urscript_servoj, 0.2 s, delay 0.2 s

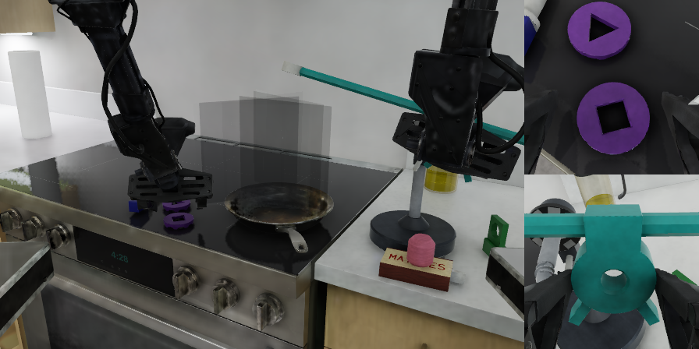R joints 31 26 59 59 -75 9, 362 -277 210, 87 -44 -23, -49 -85 -21, 58. L joints -20 53 8 -38 -28 22, 552 175 39, 78 4 -63, 5 -100 0, 77. Camera -290 7 397, 94 0 -33, 0 -100 0
servoj([0.5425, 0.4519, 1.0291, 1.0237, -1.3112, 0.1524]) # right
rq_move(66) # right
servoj([-0.3478, 0.9298, 0.1476, -0.6659, -0.4927, 0.3892]) # left
rq_move(3) # left

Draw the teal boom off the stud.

servoj([-0.1613, 0.2435, 0.8176, 0.3952, -0.4308, 0.1895]) # right
rq_move(107) # right
rq_move(0) # left
